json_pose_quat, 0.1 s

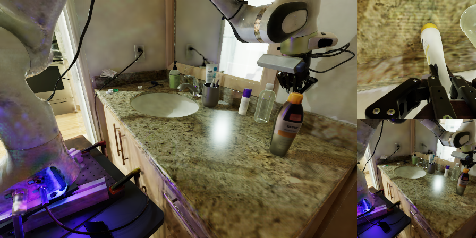R 687 -416 133, 29 -15 -95, 47 88 0, 14. Camera -17 -506 327, 66 61 -45, 68 -73 2
{"arm": {"position": [0.687, -0.416, 0.133], "rotation": [0.160, 0.237, 0.958, -0.038], "gripper": 0.014}}

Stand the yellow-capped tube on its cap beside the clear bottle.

{"arm": {"position": [0.692, -0.418, 0.127], "rotation": [0.168, 0.237, 0.956, -0.040], "gripper": 0.004}}
